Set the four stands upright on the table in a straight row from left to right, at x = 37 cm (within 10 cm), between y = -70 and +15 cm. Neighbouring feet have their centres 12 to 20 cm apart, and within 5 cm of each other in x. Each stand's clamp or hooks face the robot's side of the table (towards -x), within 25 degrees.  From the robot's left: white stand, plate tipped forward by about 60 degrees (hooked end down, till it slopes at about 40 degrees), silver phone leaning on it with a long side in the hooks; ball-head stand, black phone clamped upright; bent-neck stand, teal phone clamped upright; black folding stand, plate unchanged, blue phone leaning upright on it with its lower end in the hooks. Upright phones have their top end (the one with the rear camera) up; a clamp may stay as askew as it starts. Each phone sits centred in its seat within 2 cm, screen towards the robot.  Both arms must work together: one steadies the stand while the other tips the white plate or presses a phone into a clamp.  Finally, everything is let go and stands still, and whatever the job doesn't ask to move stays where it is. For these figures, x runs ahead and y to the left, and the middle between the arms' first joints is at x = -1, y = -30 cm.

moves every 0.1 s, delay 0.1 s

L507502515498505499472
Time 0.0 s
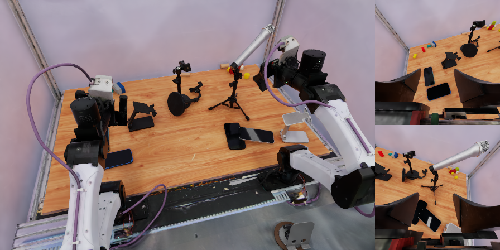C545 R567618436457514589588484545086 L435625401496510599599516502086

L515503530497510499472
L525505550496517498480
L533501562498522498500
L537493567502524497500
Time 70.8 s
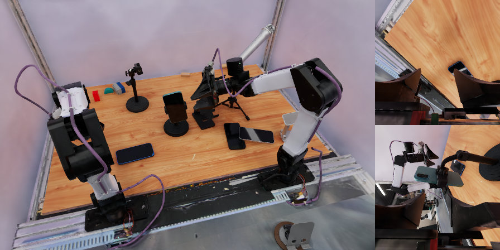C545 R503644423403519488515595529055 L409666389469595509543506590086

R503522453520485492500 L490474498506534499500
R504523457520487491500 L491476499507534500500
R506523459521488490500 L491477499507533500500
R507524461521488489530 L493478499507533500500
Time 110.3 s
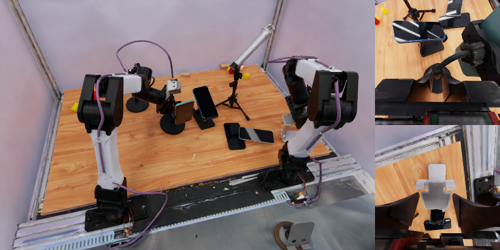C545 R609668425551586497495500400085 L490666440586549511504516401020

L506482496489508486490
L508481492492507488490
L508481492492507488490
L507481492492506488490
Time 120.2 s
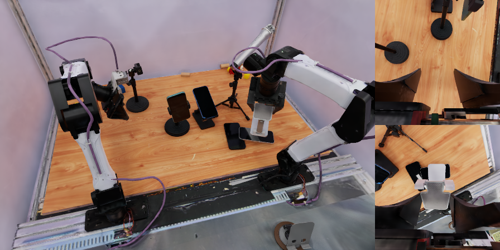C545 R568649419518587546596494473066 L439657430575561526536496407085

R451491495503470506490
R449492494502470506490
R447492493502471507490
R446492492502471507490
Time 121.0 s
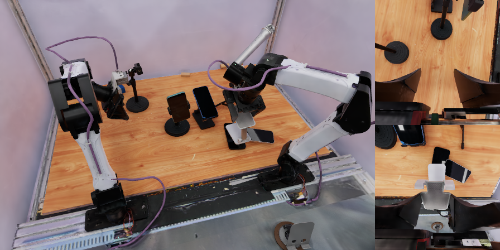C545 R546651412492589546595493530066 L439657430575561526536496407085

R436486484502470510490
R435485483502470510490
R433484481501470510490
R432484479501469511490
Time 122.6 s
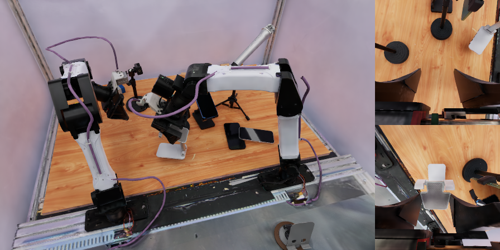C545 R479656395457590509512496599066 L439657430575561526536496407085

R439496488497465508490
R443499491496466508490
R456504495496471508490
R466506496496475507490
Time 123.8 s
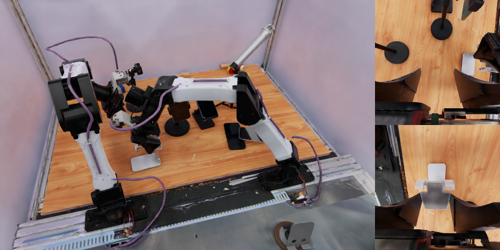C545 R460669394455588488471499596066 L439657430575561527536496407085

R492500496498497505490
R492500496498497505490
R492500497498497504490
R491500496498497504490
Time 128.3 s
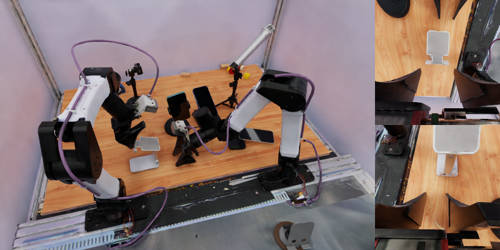C545 R484688392412539473471503596047 L451654391541591510529497404085

R474477517495498530500 L493500497501499506500
R474474515496498527500 L494499497501500506500
R478470510499498521500 L495499497501500505500
R484471507501499515500 L496499498501500503500
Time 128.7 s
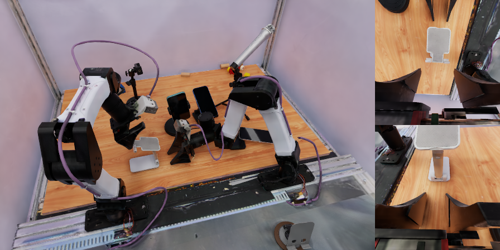C545 R478689397406516470471505595046 L449654391537592510530498405085

R491474504502499511500 L497499499
R494480504502500508500
R495484504502500506500
R496487505502501504500
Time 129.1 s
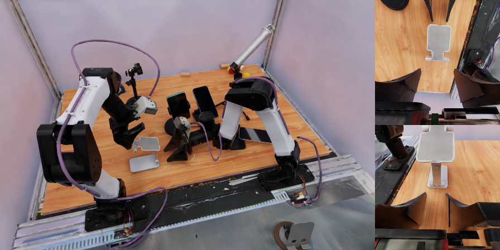C545 R476686397405510469469502595046 L448654390536593511530500405085

R497490505501501503500
R498492504
R498493503
R499494501
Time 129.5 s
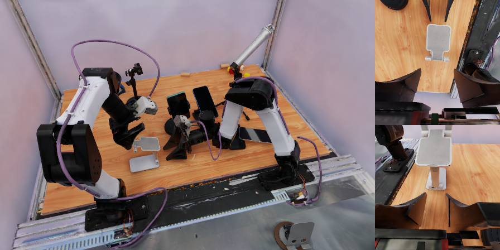C545 R476684398405509470470501595046 L448654390536593510530499405085

R499495500
R499496500
R500496500
hold
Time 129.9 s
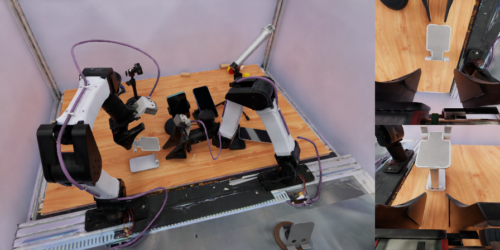C545 R475683398405508470470501595046 L448654390536593510530499405085

hold
hold
R500502500
R500503500
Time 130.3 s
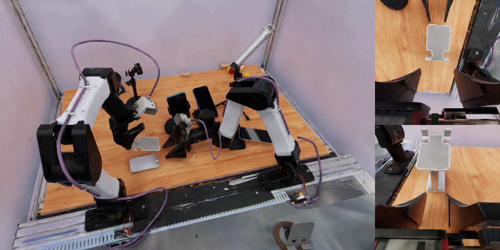C545 R475683398405508470470500595046 L449654390536593510530499405085

R500502500
R500502500
R500502500
R500502500
R500502500
R492503495500502499500 L504509502500502500500
R485503492500504499500 L507516503501504500500
R484503493500505499500 L507518503501504500500
R482505491499504499500 L507518505501504500500
R484508494499504498500 L506515508503503500500
R487509497499504498500 L505513508503503500500
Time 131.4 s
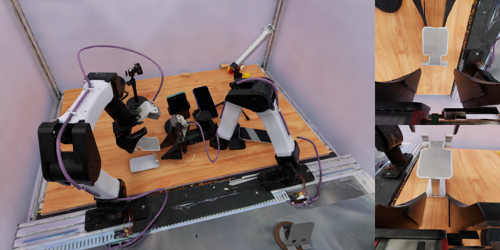C545 R471681396404506473473499596046 L450659390536593507526497404085

R489513497498503497500 L504513507
R491516496498502496500 L504511507
R491517496498502496500 L504511506
R491516495498501496500 L504511505
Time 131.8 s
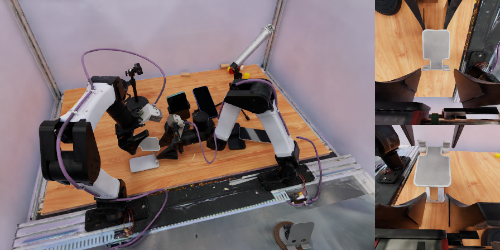C545 R467680396403505475475498597046 L452662391537593508524498403085

R490515494498501496500 L503511505
R490515494499500496500 L503511504
R493515495499500496500 L502509504
R497516496499500496500 L501506504
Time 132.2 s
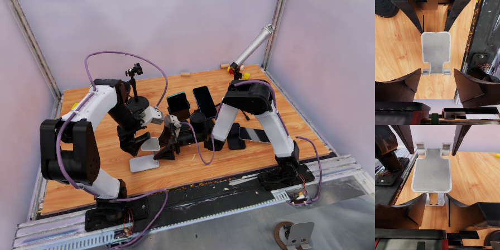C545 R464680395403505476476498597046 L453664391537593507522499403085

R499517497499500496500 L500504504
R500516497499500496500 L500504503
R500516497499500496500 L500504502
R499515497499500497500 L500503501
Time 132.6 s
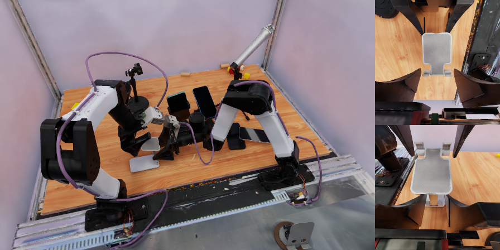C545 R464681395403506476476499597046 L453665392537593508523500403085

R499513497 L500503501
R499508497
hold
hold
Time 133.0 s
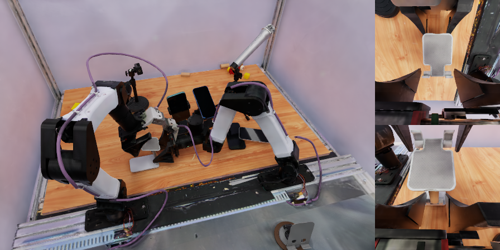C545 R464684395403508476476500597046 L453666392537593509524500403085

hold
hold
hold
R500500500500500500460 L499500499500500500460
R500501500500500500460 L499500500500500500460
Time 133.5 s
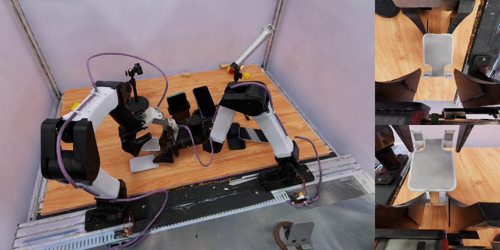C545 R464684395403508476476500597034 L453666392537592509524500403075

R500501500500500500466 L499500500500500500460
R500501501500501500480 L500499499500500500460
R500501501500501500480 L500499499500501500460
R500501501500501500479 L500500499500500500460
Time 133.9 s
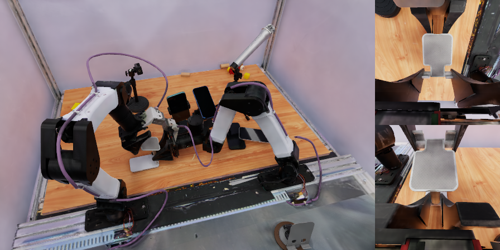C545 R464684394403508476475500597021 L453666392537593509524500403067

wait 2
L500507497499501497490
L500515495498501493490
L502521493498502490490
L503528491497502488490
L503530491497502489490
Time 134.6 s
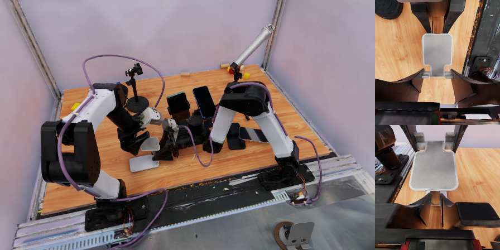C545 R464684394403508475475500597021 L453667392542590511524501403067

L503532492496502490490
L505530492496502490490
L506530492496502489490
L508529492497502489490
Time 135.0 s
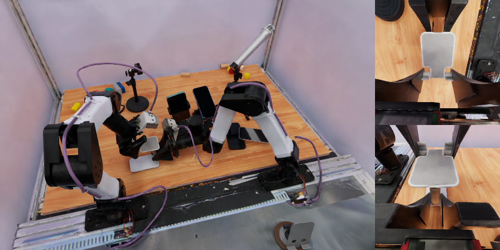C545 R464684394403508476476500597021 L452671392549586514525502403067

L509529492497502489490
L511528493497503489490
L511528493496502489490
L513528493496502489490
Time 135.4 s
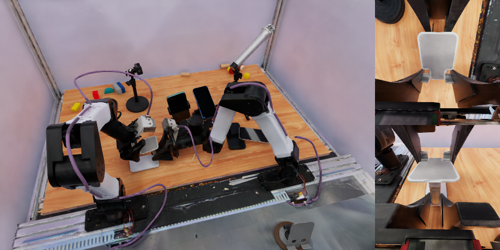C545 R464684394403508476476500597021 L453676392556581516525502403067

L514527493497502490490
L514526492497502490490
L515525492496502490490
L512521490495502492490
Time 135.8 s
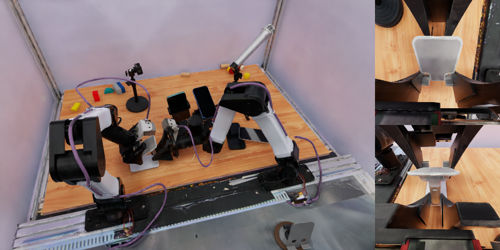C545 R464684394403508476476500597021 L456681393562576517525501403067

L509516490495502494490
L505508495498501496490
L502502500500500497490
L502502499
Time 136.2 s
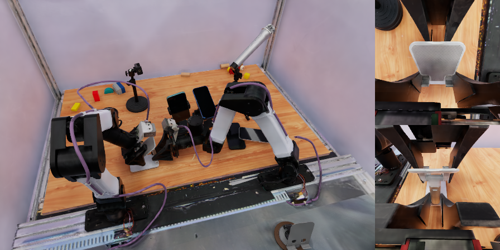C545 R464684394403508476476500597021 L457683393566573517524501403066

L503502499
L503502499
L503502499
L503502499
L503502499
L503502499
L503502499
L503502499
L503502499
L503502499
